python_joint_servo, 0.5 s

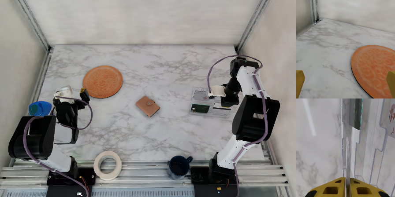R joints -12 101 82 -74 -1 -98, 299 -371 104, -7 3 -100, 99 -11 -7, 3. L joints 2 89 11 68 -9 -9, 363 338 107, 97 18 -18, 20 -97 13, 93. Camera -164 -6 944, 51 -2 -86, -1 -100 1
right.servo_j([-0.202, 1.766, 1.423, -1.288, -0.013, -1.702])
right.gripper.move(0.003)
left.servo_j([0.041, 1.555, 0.193, 1.188, -0.161, -0.149])
left.gripper.move(0.093)

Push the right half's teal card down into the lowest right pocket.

right.servo_j([-0.200, 1.758, 1.392, -1.245, -0.001, -1.690])
right.gripper.move(0.000)
